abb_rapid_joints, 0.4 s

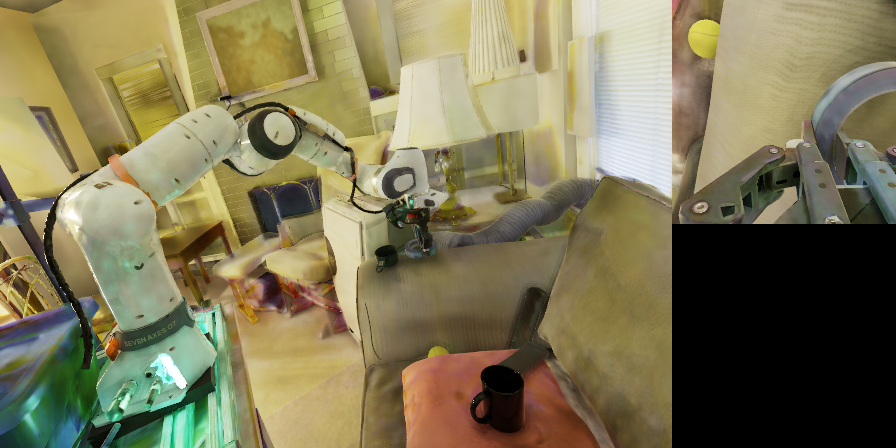R joints 26 70 -16 -64 20 132 24, 720 200 288, -1 0 -100, 31 95 0, 17. Camera 190 -641 801, 28 90 -33, 90 -37 -24
MoveAbsJ [26.1,69.9,-15.9,-64.0,20.1,131.6,24.2], vmax, fine, tool0;
g_MoveTo 16.8;

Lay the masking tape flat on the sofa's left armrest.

MoveAbsJ [25.8,72.3,-15.7,-61.4,20.3,131.6,24.5], vmax, fine, tool0;
g_MoveTo 0.0;
